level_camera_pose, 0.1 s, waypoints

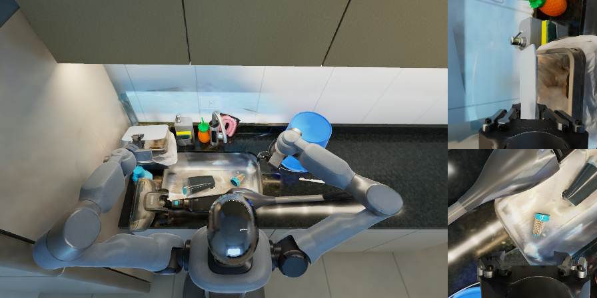R 223 1023 585, -15 97 20, -83 -23 51, 80. L -374 920 680, -5 57 82, 3 82 -57, 24. Camera 1204, 1 83 56, 100 -2 0
R556756396485597520417477551080 L407730420495557582503582443024

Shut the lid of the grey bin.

R556756396486597520417477551080 L408742411499547588501588453024
